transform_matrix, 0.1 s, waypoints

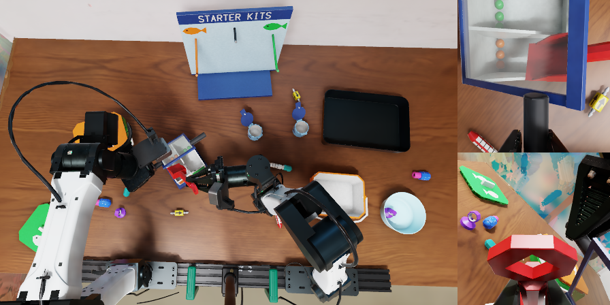R 249 111 142, -14 99 -2, 70 11 70, 13. L 275 212 173, 13 -30 -95, -80 -60 8, 14. Camera 145 6 874, 25 1 -97, 3 -100 0
right matrix: -0.695 0.705 -0.139 0.249 -0.085 0.111 0.990 0.111 0.713 0.700 -0.017 0.142; gripper: 0.013
left matrix: 0.585 -0.800 0.133 0.275 -0.746 -0.595 -0.298 0.212 0.317 0.075 -0.945 0.173; gripper: 0.014

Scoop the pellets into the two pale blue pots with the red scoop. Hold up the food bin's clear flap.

right matrix: -0.701 0.703 -0.119 0.256 -0.077 0.091 0.993 0.107 0.709 0.705 -0.010 0.144; gripper: 0.000
left matrix: 0.604 -0.784 0.143 0.276 -0.727 -0.615 -0.305 0.210 0.328 0.080 -0.941 0.173; gripper: 0.008
